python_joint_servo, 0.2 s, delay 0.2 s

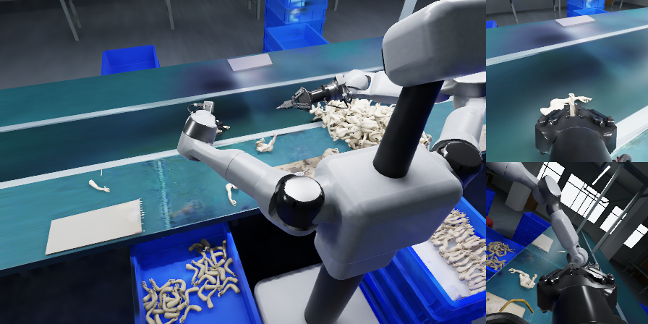R joints -145 -40 104 93 57 24 -35, 509 53 308, 8 97 -22, 84 5 54, 0. L joints 154 59 -85 -48 -106 12 13, 805 234 34, 68 -32 -66, -43 -90 1, 8. Camera -370 440 981, 68 -19 -71, -28 -96 0
right.servo_j([-2.525, -0.698, 1.815, 1.618, 0.994, 0.423, -0.606])
right.gripper.move(0.000)
left.servo_j([2.683, 1.029, -1.487, -0.842, -1.845, 0.204, 0.221])
left.gripper.move(0.008)

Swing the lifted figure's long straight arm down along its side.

left.servo_j([2.682, 1.027, -1.484, -0.848, -1.845, 0.191, 0.216])
left.gripper.move(0.040)
